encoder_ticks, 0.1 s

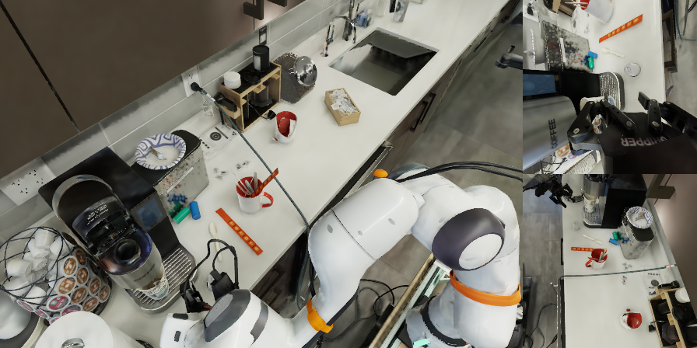R joints 14 28 47 -107 -75 111 14, 504 443 136, 66 -27 -70, -72 5 -69, 70. Camera 187 525 999, 43 -44 -79, -72 -69 -1
2203,2362,2582,826,1199,3308,2212,70

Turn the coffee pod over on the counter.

2243,2380,2555,784,1112,3260,2031,71
